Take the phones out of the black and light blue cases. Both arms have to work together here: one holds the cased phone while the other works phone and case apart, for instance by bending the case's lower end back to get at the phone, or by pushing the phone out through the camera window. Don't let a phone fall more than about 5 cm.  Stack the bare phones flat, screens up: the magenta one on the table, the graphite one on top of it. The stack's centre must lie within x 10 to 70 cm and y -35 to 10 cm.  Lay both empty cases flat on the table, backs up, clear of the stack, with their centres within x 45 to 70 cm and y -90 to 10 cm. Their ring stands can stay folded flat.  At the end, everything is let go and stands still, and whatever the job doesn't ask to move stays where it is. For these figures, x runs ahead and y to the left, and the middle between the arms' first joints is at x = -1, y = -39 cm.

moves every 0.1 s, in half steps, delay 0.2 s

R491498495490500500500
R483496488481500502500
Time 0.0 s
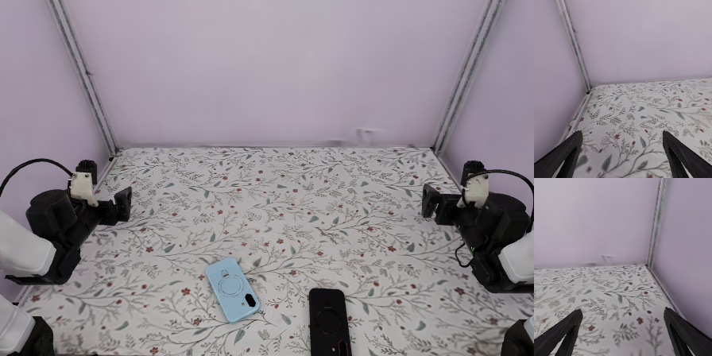C540 R605624386509509599600498491094 L404626392506514599600504493095

R465494479467500503500
R451488473458500505500
R438506463447502504500
R436534451434506504500
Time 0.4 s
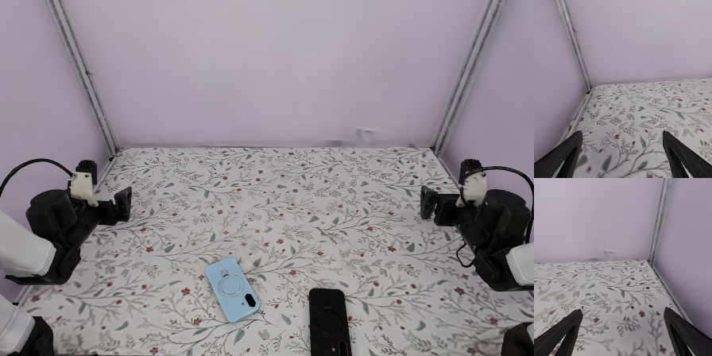C540 R603623384508515599600497492094 L404626392506514599600504493095

R459556454440508501500
R464560447442512500500
R463550443448514498500
R454528445456512499500
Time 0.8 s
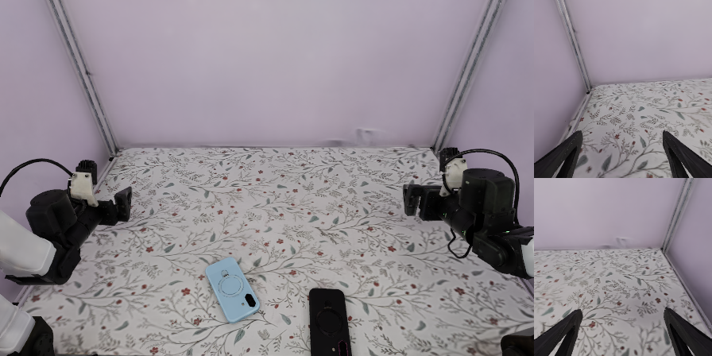C540 R589620380503536593600499498094 L404626392506514599600504493095

R445510446463510501500
R452508446463514501500
R448514444460514501500
R444520442459514499500
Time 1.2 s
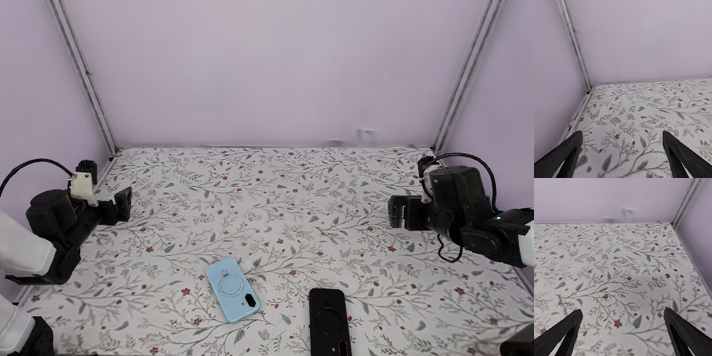C540 R579624372502556583600498499094 L404626392506514599600504493095

R445526439458514498500
R448526437459514497500
R471516454472514497500
R471514454472514497500
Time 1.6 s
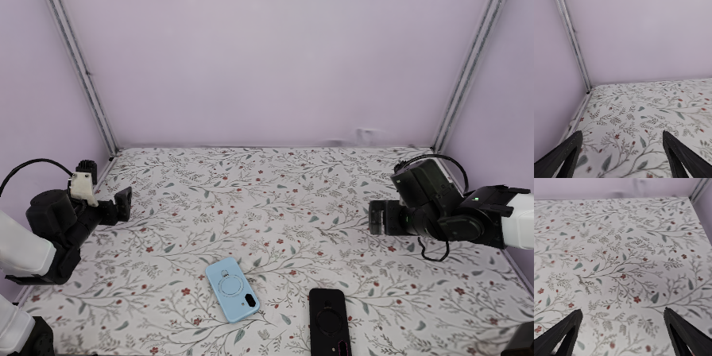C540 R566626365501571571600499500094 L404626392506514599600504493095

R466514453472514497500
R444514448468510498500
R457510458475508497500
R460514453470508498500
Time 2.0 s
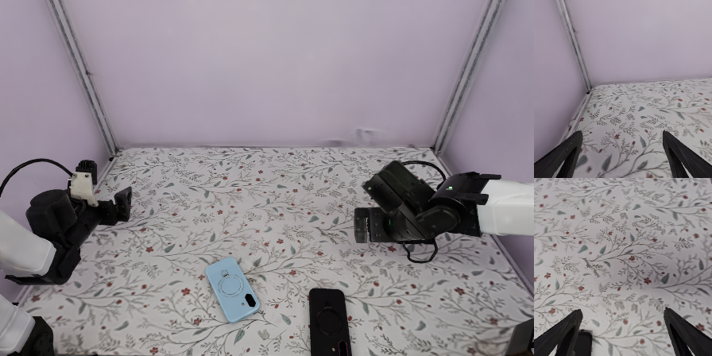C540 R558628359503580560600498497094 L404626392506514599600504493095

R458516449466508499500
R442516446464506500500
R435524440459506499500
R438526434453506499500
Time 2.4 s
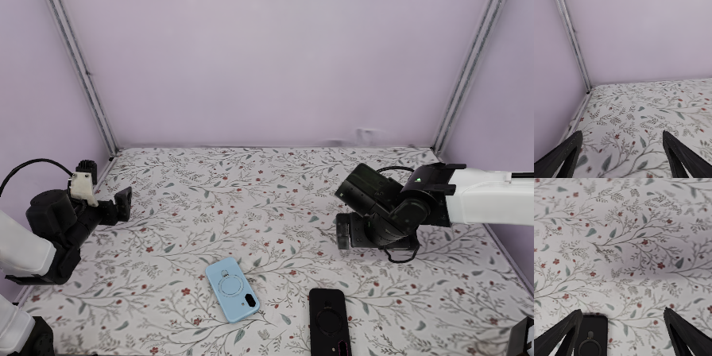C540 R549630353503587549600498497094 L404626392506514599600504493095

R451522442458506498500
R457522445458506498500
R468520446460504498500
R469518451460504498500
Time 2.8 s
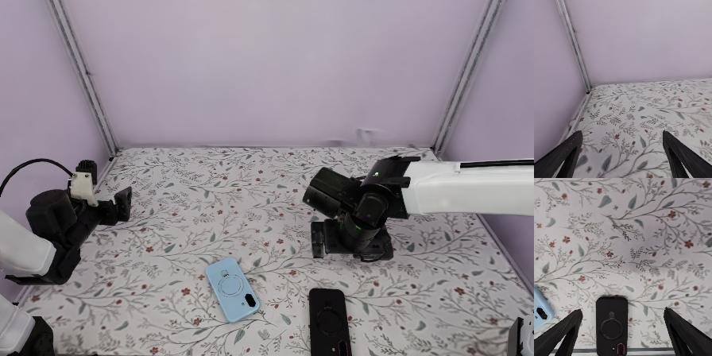C540 R537634347502595532600499497094 L404626392506514599600504493095

R479514458468502498500
R486514463472502497500
R491514466473502495500
R494514469476502496500
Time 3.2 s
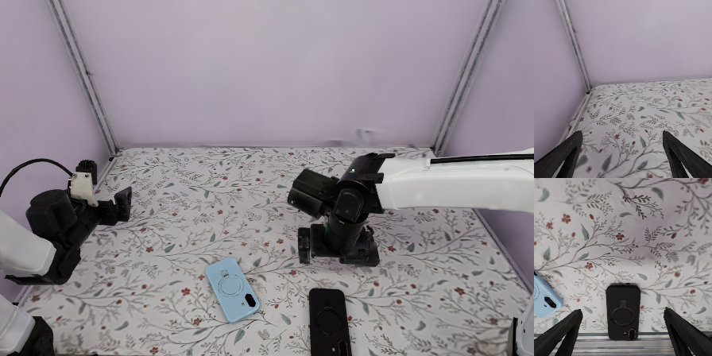C540 R531636343500599517600500496094 L404626392506514599600504493095

R493514475479502496500
R497512477481502495500
R497510477481502495500
R497510480481502495500
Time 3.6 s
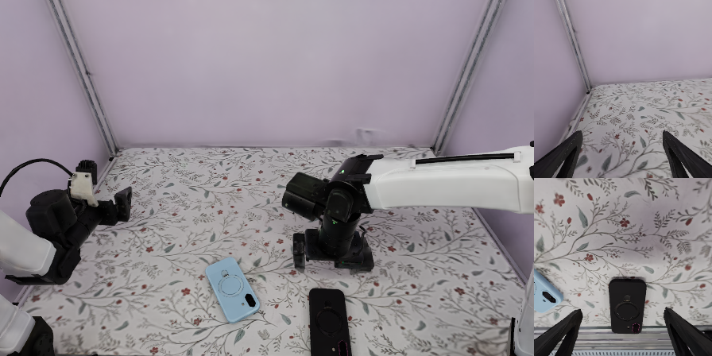C540 R529639341500600508600500496094 L404626392506514599600504493095

R501508482483502495500
R506504485488502494500
R507498487491500495500
R509496488493500495500
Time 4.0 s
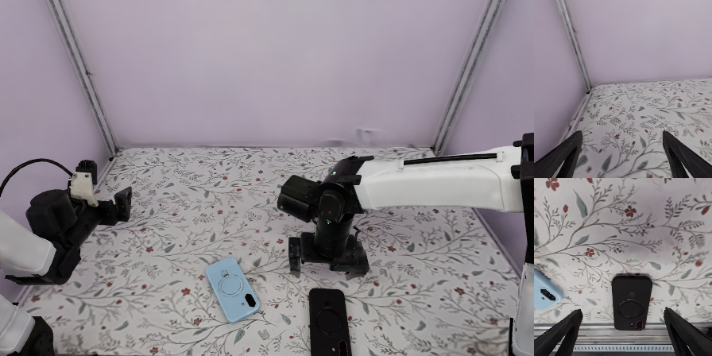C540 R527641339500600502600500496094 L404626392506514599600504493095

R510496490493500495500
R511496491495500494500
R509498493495500494500
R508498494
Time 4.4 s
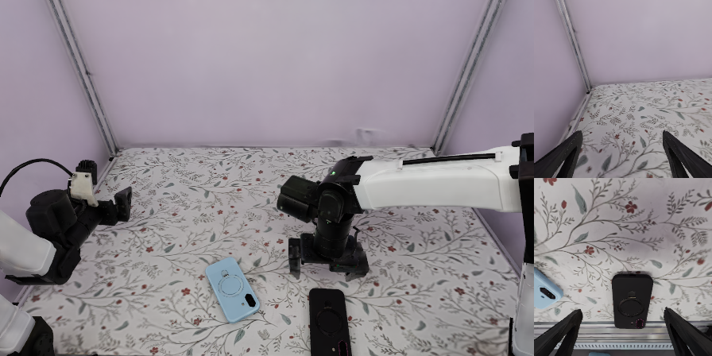C540 R527641339500600501600500496094 L404626392506514599600504493095

R505500496
R503502498
hold
hold
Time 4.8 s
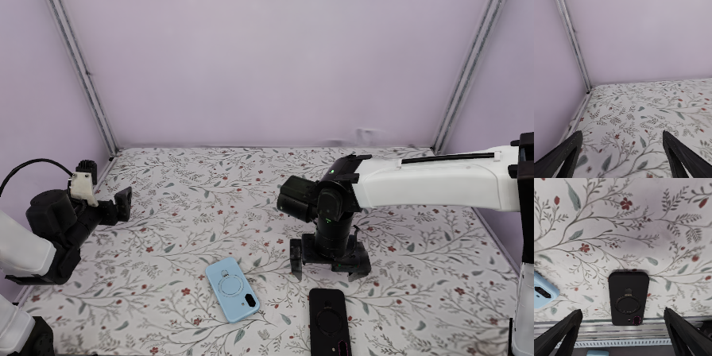C540 R528640338502600499600498496094 L404626392506514599600504493095

hold
hold
R507518505 L500500500500500500460
R513536507 L500500500500500500460
R516556508501502502500 L500500500500500500460
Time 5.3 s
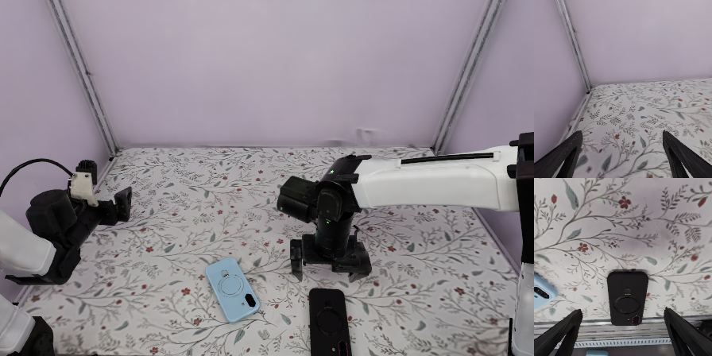C540 R528641338503600499600497496094 L404626392506514599600504493088

R519566508 L500500500500500500480
R510562510 L500500500500500500485
R501542512 L500500500500500500495
R499536511
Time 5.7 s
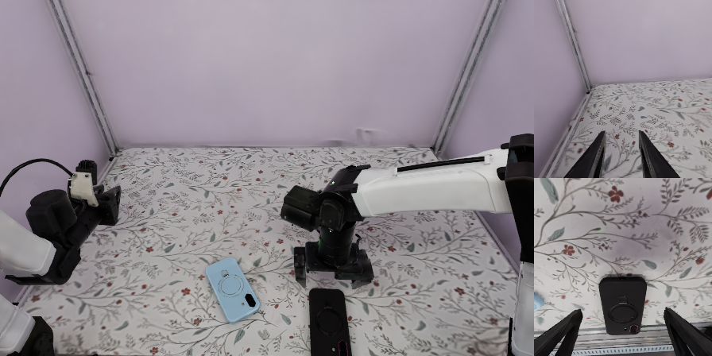C540 R531647337504600497600496495094 L404626392506514599600504493039

R500532510
R503534508
R507534505
R507532505
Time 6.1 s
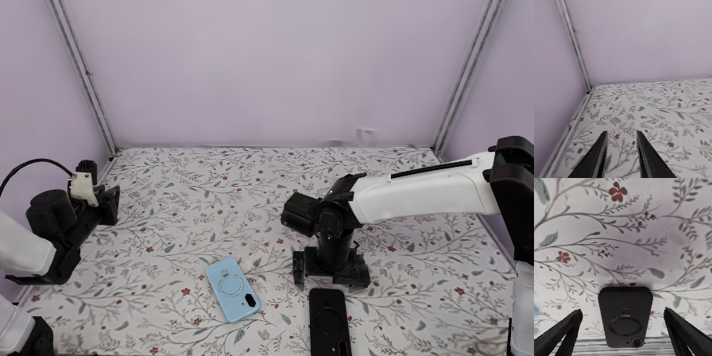C540 R530651338502600499600498495094 L404626392506514599600504493036

R507530505
R508530504
R508526504
R509520505
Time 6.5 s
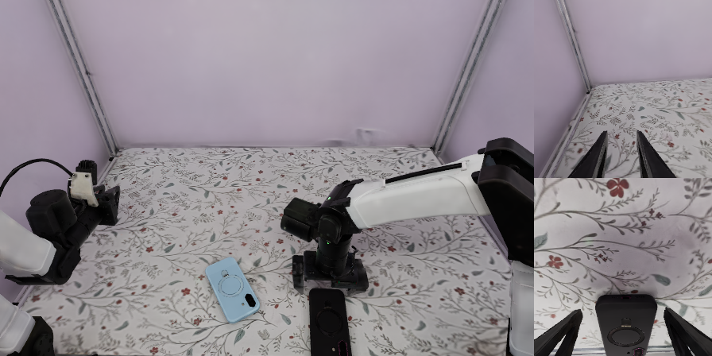C540 R530655338502600499600498495094 L404626392506514599600504493036

R508514504
R508510504
R510510503
R511510501
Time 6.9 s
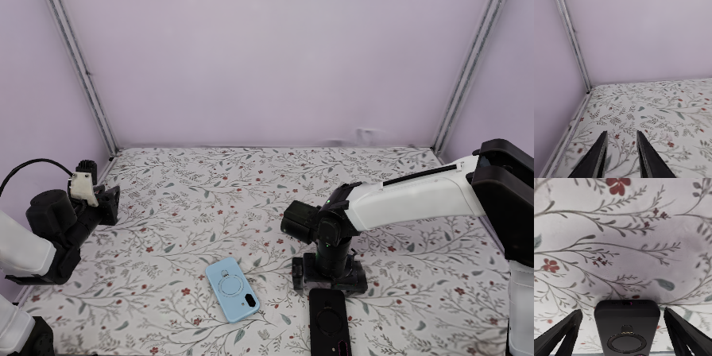C540 R530656338502600499600498495094 L404626392506514599600504493036

R510510503
R507506502
hold
hold
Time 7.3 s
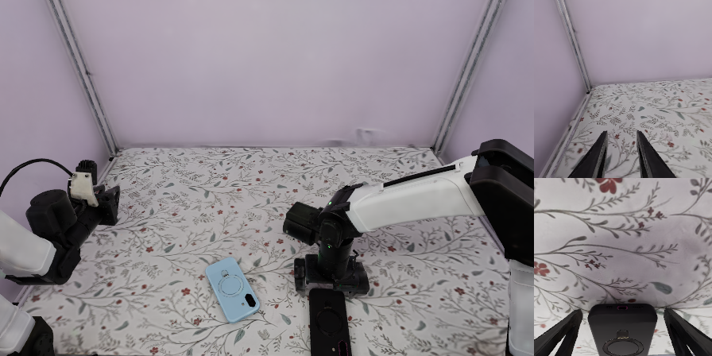C540 R531658339502600498600498495094 L404626392506514599600504493036

hold
hold
R500498500500500500460
R500498500500500500460
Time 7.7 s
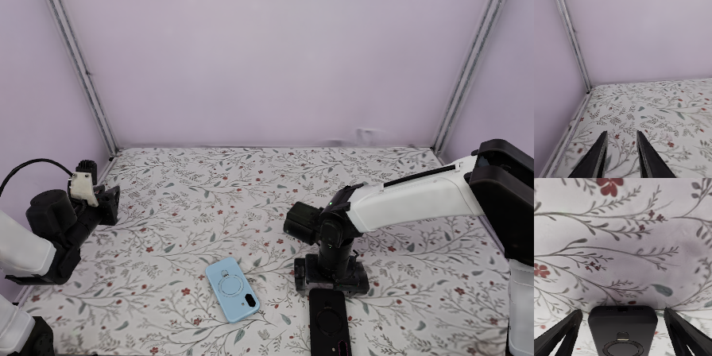C540 R531658339502600499600498495094 L404626392506514599600504493036

R500498500500500500460
R500498500500500500460
R500498500500500500460
R500498500500500500460
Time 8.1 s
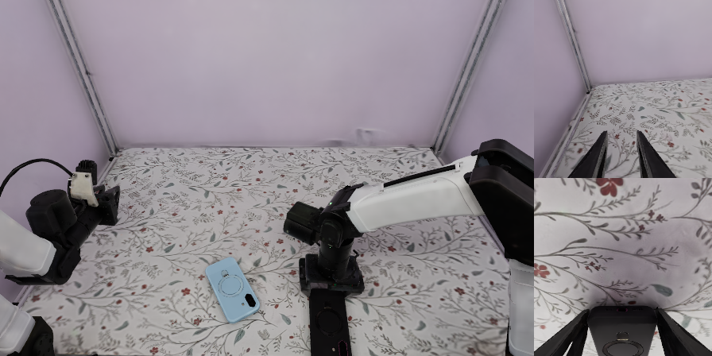C540 R531658339502600499600498495075 L404626392506514599600504493036

R498480501500494500490
R496464501500490500490
R488450507503474500490
R478438515506460501490
R469434525510450503490
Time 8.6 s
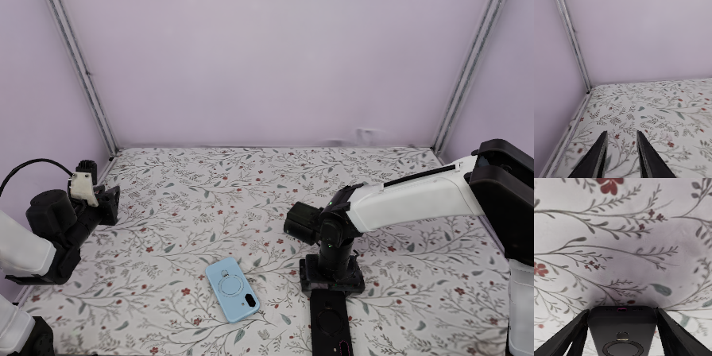C540 R531657339503600498600497497075 L404626392506514599600504493036

R467438526512444503490
R467446526511442501490
R466452524511440501490
R463454527511440501490 L504482499501504504500
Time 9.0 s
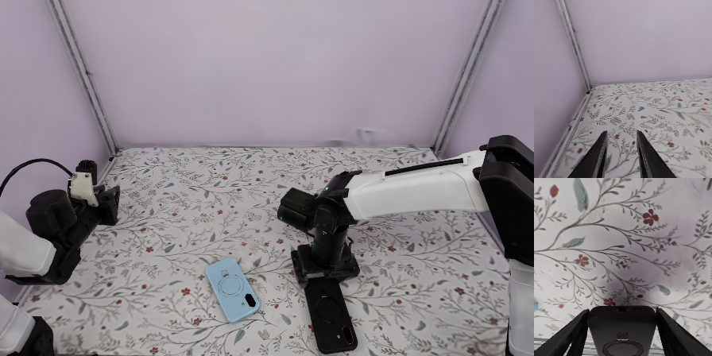C540 R527651342500600502598499518075 L404626392506514599600504493036

R459460529511438501490 L508464497505510509500
R459466529510438500490 L516450495510520520500
R459470529511438501490 L523442494516530530500
R459472529510438503490 L532456492517534538500
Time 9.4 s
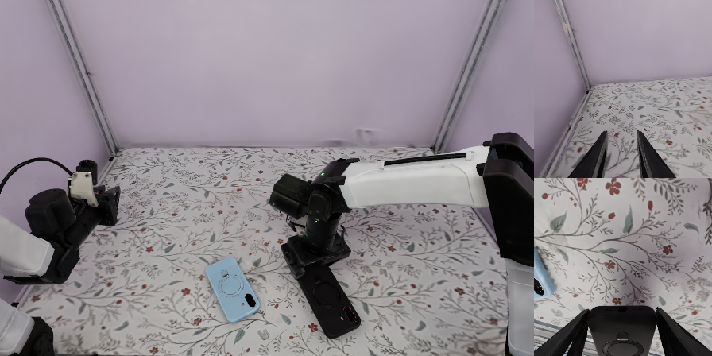C540 R522645347496600507590500543075 L405625391508514599599505491036

R459472529511438504490 L541466491517538540500
R456474532509440505490 L550470486519542544500
R456476535509440508490 L553470484522542544500
R458480533507440509490 L558474480523542545500
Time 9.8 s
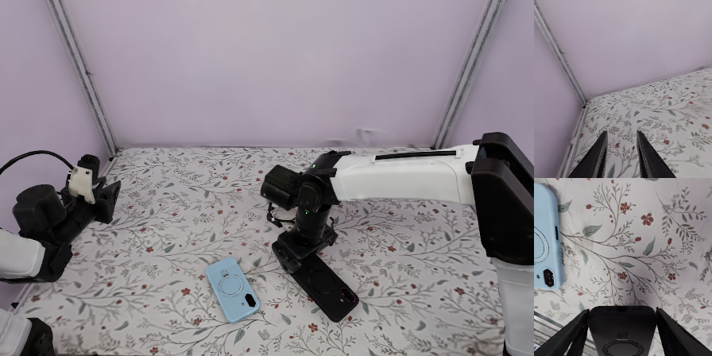C540 R517643351493599509574499567075 L408619390521510597595520478036

R456484532506440511490 L564478478525542544500
R454484529506438511490 L569482474525542544500
R451486528506438513490 L575486472525544544500
R451486528506438513490 L582490468525544544500
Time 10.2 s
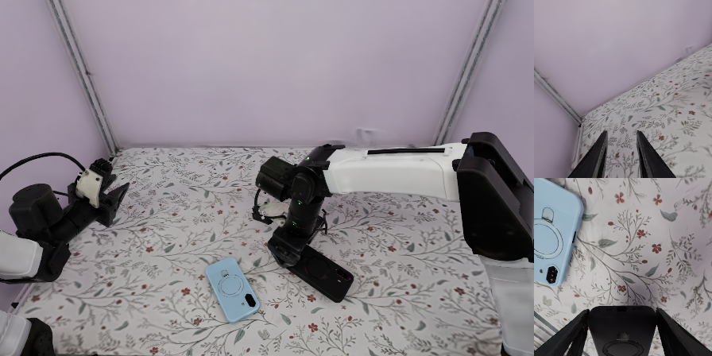C540 R512642356488599509554498584075 L415617388537508593584539463036

R451486528504438515490 L585496466525544544500
R449486530504438518490 L587504465523544543500
R451486526502438516490 L587510465523542543500
R456486519502438516490 L587514465523542543500
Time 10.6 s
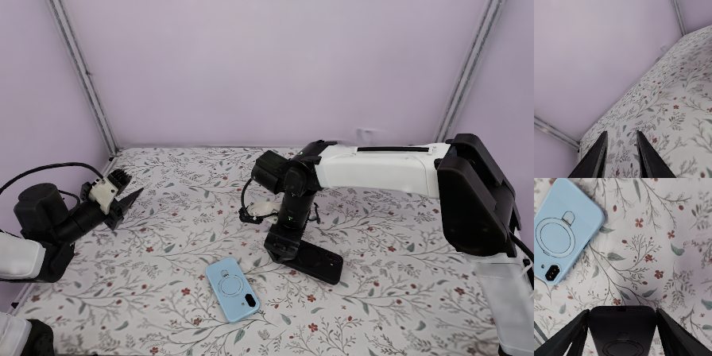C540 R507643361482598507529499596075 L425617384554507584566558453036

R461486515501438517490 L587518465523540543500
R466484509499442524490 L586520468522540544500
R469480506498448532490 L586522470522540544500
R474476503496460544490 L585526472522540544500
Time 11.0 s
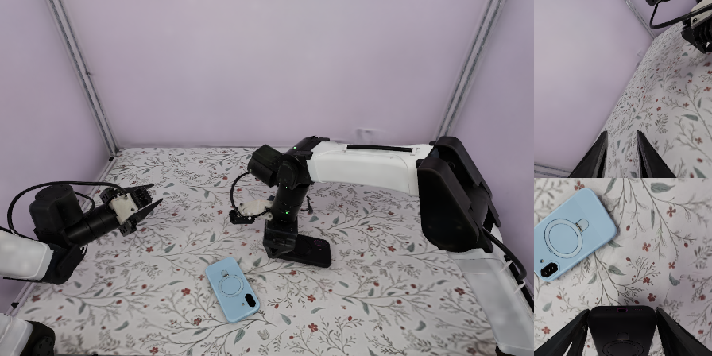C540 R503644365476597501502500600075 L438619379568511573544573448036

R474472503495472555490 L583532470521540542500
R475468497495482562490 L583540470519538544500
R470440501497488571490 L583544470518538542500
R462414510501494578490 L582544471519538544500
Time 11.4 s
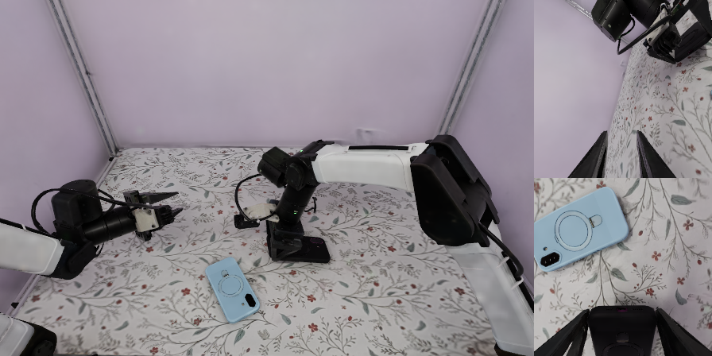C540 R503650365465593490486505599075 L451621375578518560518585450036

R456404515503496582490 L575544476521536542500
R454408513503496584490 L572546479519536544500
R454414513503496584490 L570546478519536544500
R456412515503496584490 L567548478519536544500
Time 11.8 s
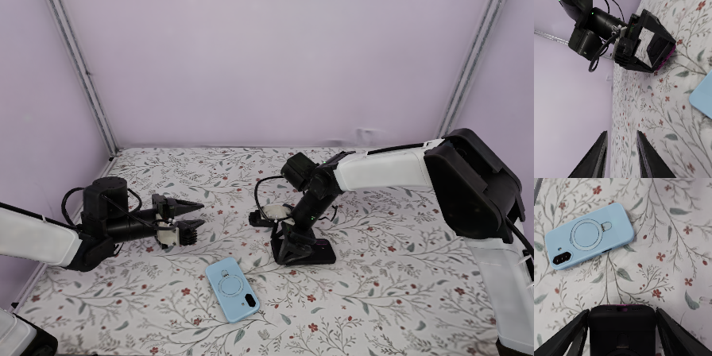C540 R505651364444582485484507598075 L464626370584529545492590457036

R458406515503496584490 L564548478519536544500
R458400515503496584490 L562552479517534545500
R463396514505494580490 L559552481517532540500
R461394513507492571490 L544544485513524536500
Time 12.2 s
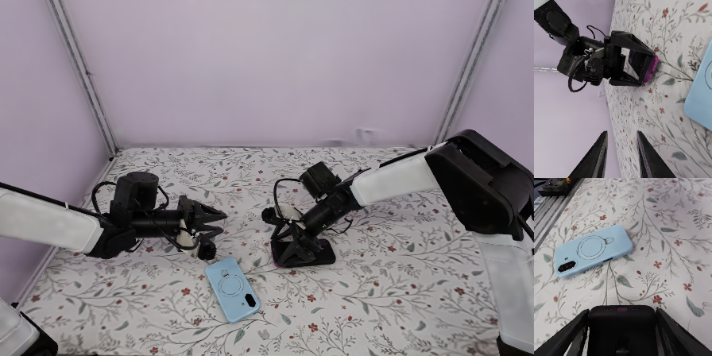C540 R505652364424563484486508599075 L475631368585540533469590470036

R463398508511490563490 L534542488507516525500
R465408504512488554490 L528536493504508518500
R474422500509490547490 L528530496503504510500
R482434499505490539490 L526526497502504506500
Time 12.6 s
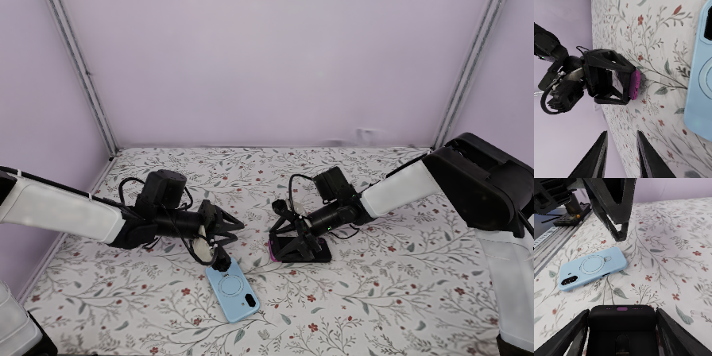C540 R503648366411544486487506599075 L483636366582551525453586480036

R486446498503490533490 L524514501
R488454497504490530490 L525504506
R489462496503490526490 L526498507
R491466495501490524490 L528498506
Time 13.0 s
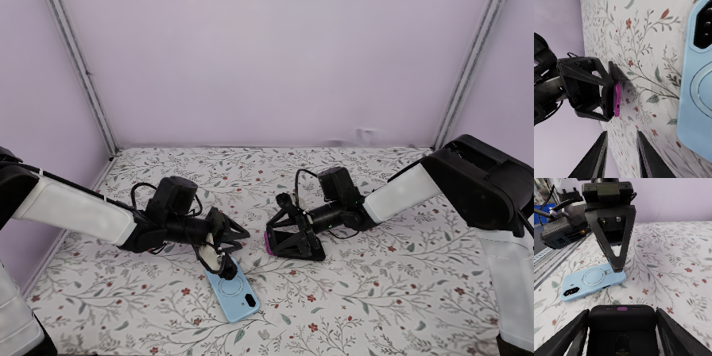C540 R502643367407533486486503599075 L485641364580555523449584480036

R492468493503492523490 L527500505
R492468493503492520490 L522498505
R492468493504492518490 L517494505
R492470493504490515490 L512490506
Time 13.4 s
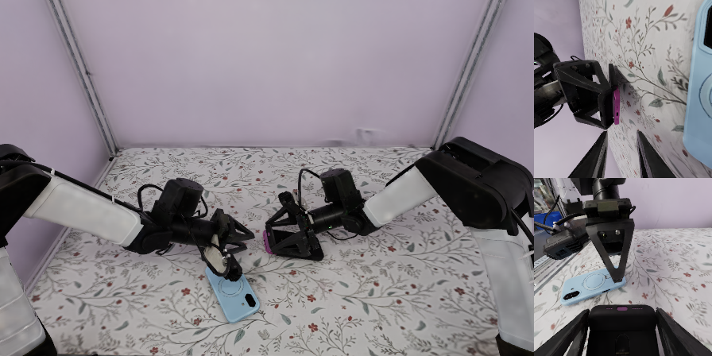C540 R501643367405528486486503599075 L488642365581554523449584481036

R492472493503490513490 L511490504
R494474492504492512490 L511492504
R493476495503492510490 L511492504
R495480497503494508490 L511492504
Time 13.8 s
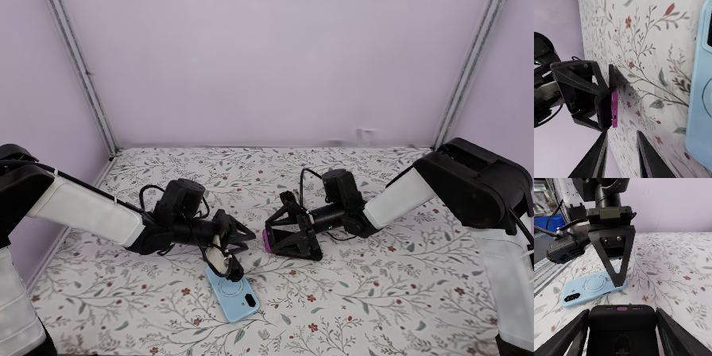C540 R501642366404524485485502599075 L488642365581554524449584482036

R496488498504496505490 L507496502
R497492502
R498496504
R497498505
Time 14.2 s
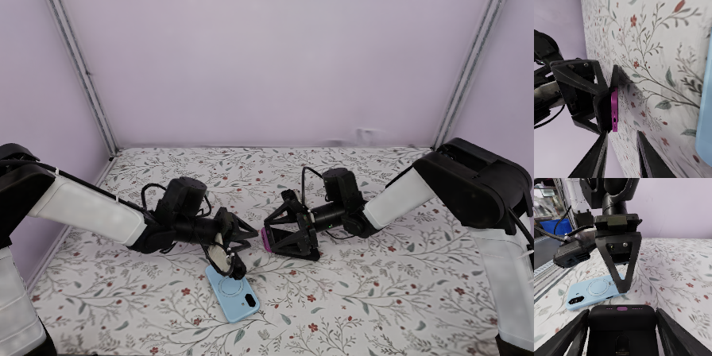C540 R501639366404521482482501598075 L490641365581553524450585483036

R497498505
R497498505
R498498504
hold
hold
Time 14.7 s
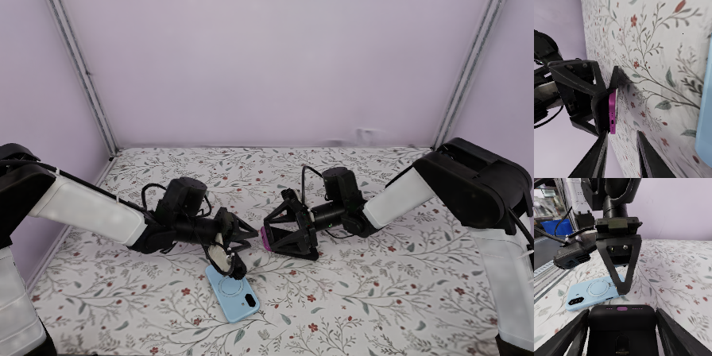C540 R500639366404520482482500598075 L490641365581553524450585482036

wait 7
R496502495 L502502496500502503492
R493504491499500498490 L504502492500502503492
R490502487499498498490 L505502491500504503495
R489504486 L506502488
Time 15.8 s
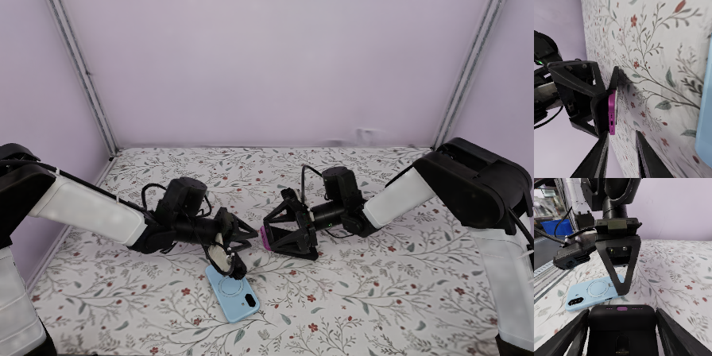C540 R500639366404520482482500598075 L490641365581553524450585482031

R487502480499496498490 L506502488
R483502475500494500490 L506500488500504503500
R485500474500492500490 L505500491
R485500471500492500490 L504500492
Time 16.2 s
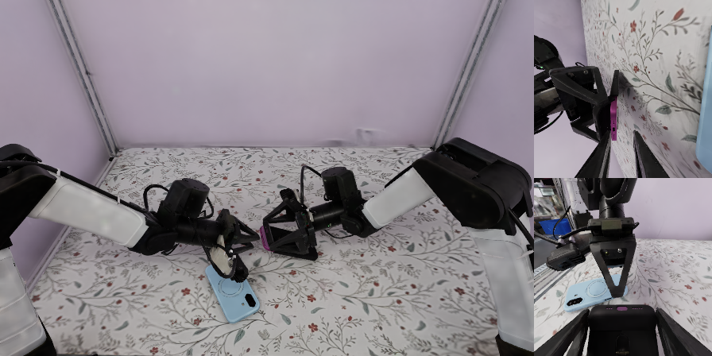C540 R500639366404521482482500598075 L491641364581553523449585483028

R485500471497492500490 L505500491500504500500
R484500470497492500490 L506500488
R485500471497492500490 L506500488
R487500477497494500490 L504504492500504497500
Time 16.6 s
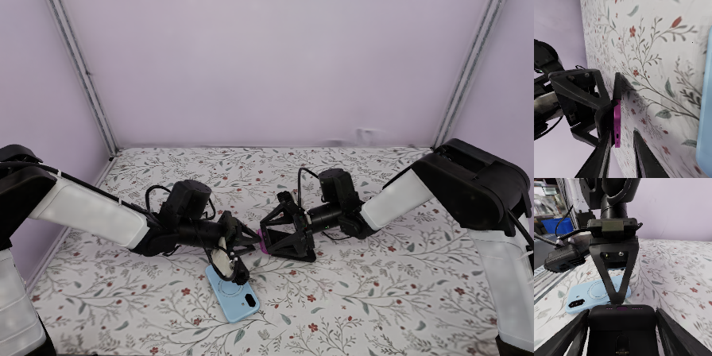C540 R499639364404521481480500598075 L492641362581554522449584484028

R491500482 L503510495502506496500
R492500483 L503514498502506493500
R492500483 L502512496501506494500
R493500485 L499506493501506494500
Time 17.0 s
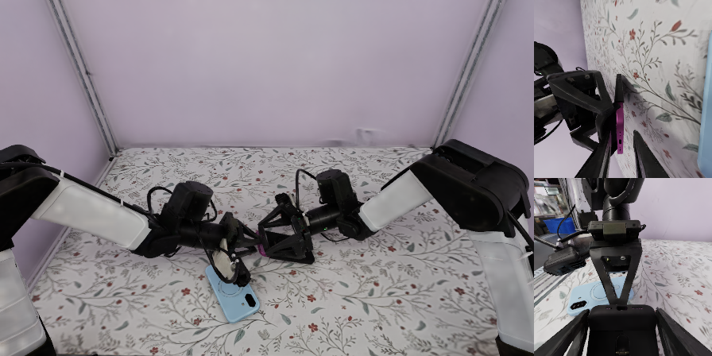C540 R498639362404521480479499598075 L493642362582553521449585485028

R494500487 L498502491
R497498490 L495500491
R498500491 L497500492
R499500493 L497500492
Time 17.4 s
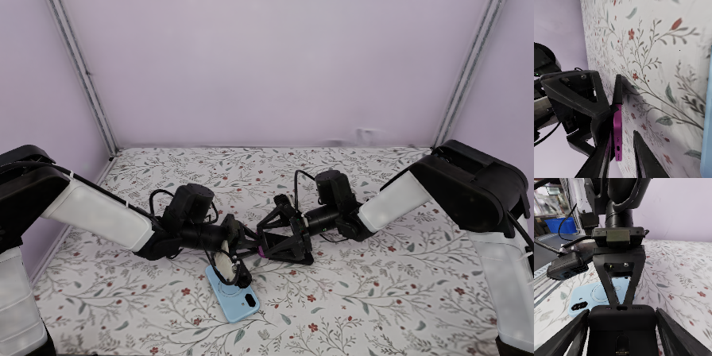C540 R497639362405521479478499598075 L494643362583552521450585485028

R501498494 L498500494
R500498497 L499498496
L499498496
hold
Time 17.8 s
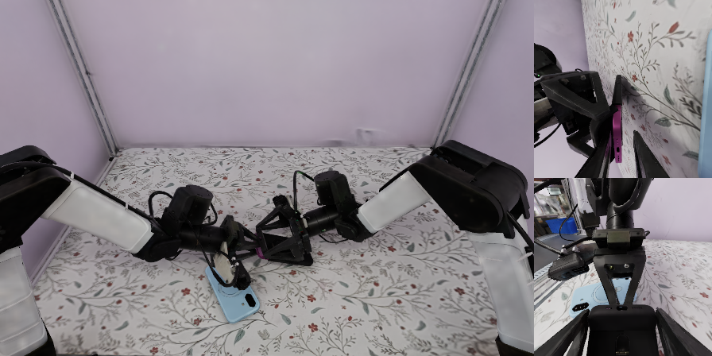C540 R496639361405521478478500597075 L494643361583552520450586486028

hold
hold
hold
hold
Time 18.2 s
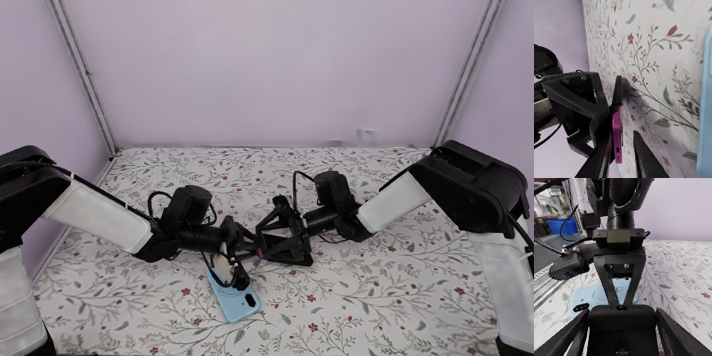C540 R496639361405521478477501597075 L494643361584551519451586486028

L503496500501500502471
L504492502501500502471
L504492505501498502484
L501498504498496504493
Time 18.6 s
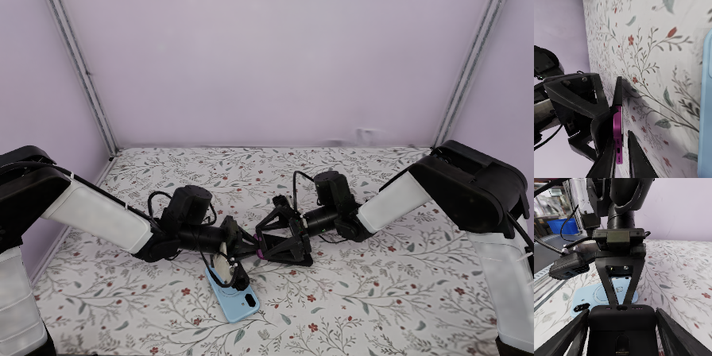C540 R496639360405521478477501597075 L494643360585550518451586487012

R510486503 L501498504500496503493
R515474503 L499498506500496503493
R518464504503500490490 L499498506
R520456502505498481490 L499498506
R522446505510498467490 L498500504499496506493
R521440511513498459490 L496502508499496506493
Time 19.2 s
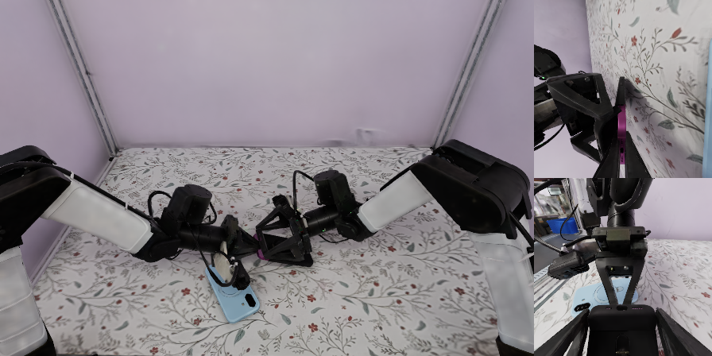C540 R497639360405523478477501597075 L495642360585549518452587487008

R522436515518498452490 L495502509501494504493
R525438516523498449490 L497500510
R528438516523496449490 L499500508
R531434516524496450490 L499500506
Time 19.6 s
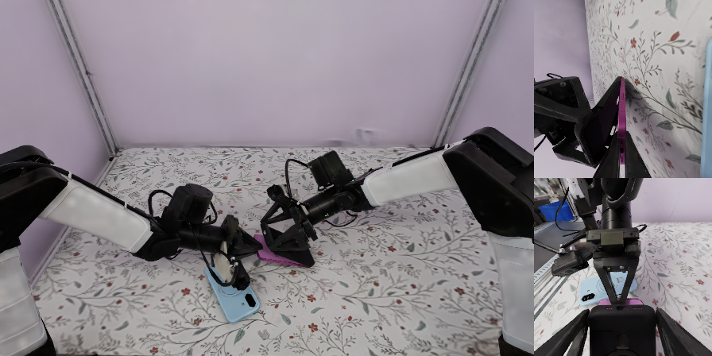C540 R500634362412543478479506598075 L494642360584551517451586486008

R535432518523498451490 L498486504
R536432523523502454490 L497472502
R547446534516512465490 L483446511490496497493
R571476541505524468490 L472424519479490493493
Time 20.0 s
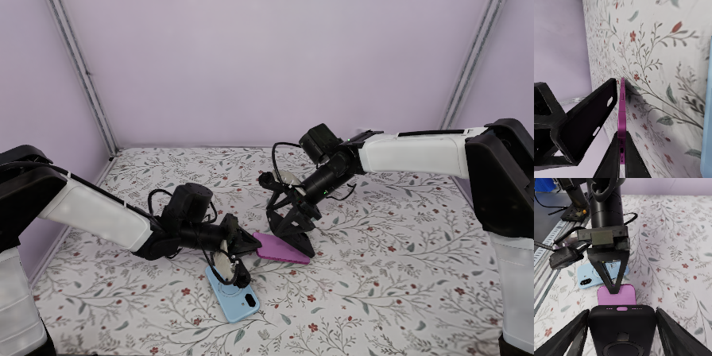C540 R502626367425564484481502598075 L494642361583552520450586486008

R568498531500522477490 L476426521483492491493
R570488550500526484490 L474418528475486484493
R570476567503532490490 L471422525467486480493
R573470577505536493490 L480440513442474475493
